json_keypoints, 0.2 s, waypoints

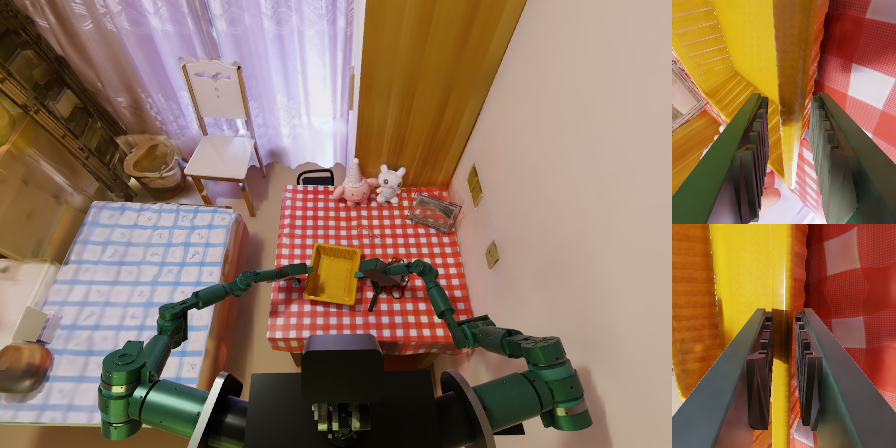R 521 -90 65, 24 66 -72, -12 -71 -69, 11. L 546 116 71, 39 -68 -63, 12 71 -69, 20. Camera -95 8 1383, 55 -1 -83, -2 -100 0
{"right": {"points": [492.3, -168.4, 151.3, 522.5, -78.7, 76.0, 518.8, -100.9, 54.5]}, "left": {"points": [498.8, 196.7, 146.0, 548.2, 129.8, 57.2, 543.2, 101.5, 84.7]}}

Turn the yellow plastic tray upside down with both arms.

{"right": {"points": [492.2, -168.5, 151.2, 521.9, -82.6, 72.2, 519.4, -97.0, 58.2]}, "left": {"points": [498.7, 196.7, 146.0, 547.7, 126.6, 60.4, 543.8, 104.7, 81.6]}}
